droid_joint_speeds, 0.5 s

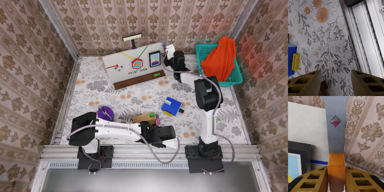R joints 15 123 82 27 -1 -11, 593 -122 172, 92 30 -25, 35 -92 19, 18. L joints -88 96 63 -29 -10 28, 64 -89 92, 21 -44 -87, -90 26 -35, 38. Camera -165 4 949, 49 2 -87, 0 -100 -3

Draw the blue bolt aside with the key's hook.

[0.00, 0.00, -0.01, 0.00, 0.00, 0.00, 0.96, 0.00, 0.00, 0.00, 0.00, 0.00, 0.00, 0.59]
